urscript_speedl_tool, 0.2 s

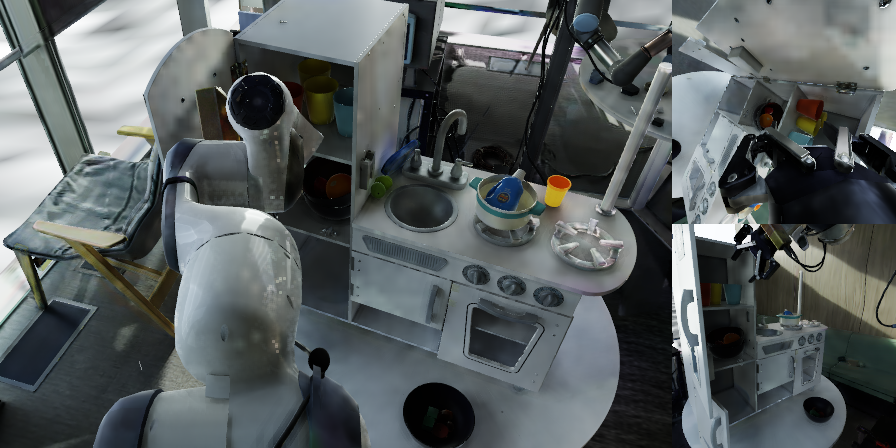R -116 578 850, -8 66 75, -12 -75 65, 81. Camera 853, 0 69 73, 100 0 0

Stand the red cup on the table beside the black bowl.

speedl(in_tool([-0.044, 0.074, 0.133, 0.00, 0.03, 0.03]), a=5)
rq_move(0)
